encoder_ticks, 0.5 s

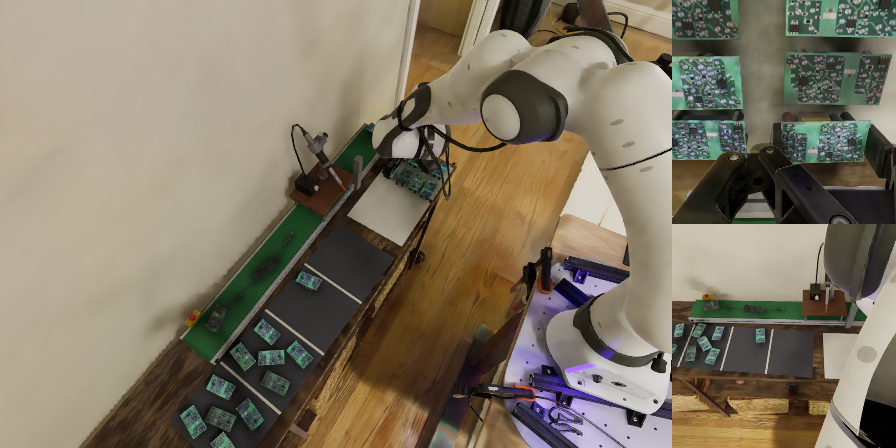R joints -23 59 -4 -98 33 165 -54, 573 -321 25, 18 -1 -98, 4 100 0, 61. Camera 311 430 993, 27 -43 -86, -85 -53 0
1781,2718,2004,938,2422,3924,1433,61

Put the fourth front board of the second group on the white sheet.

1785,2711,2002,929,2422,3923,1434,21
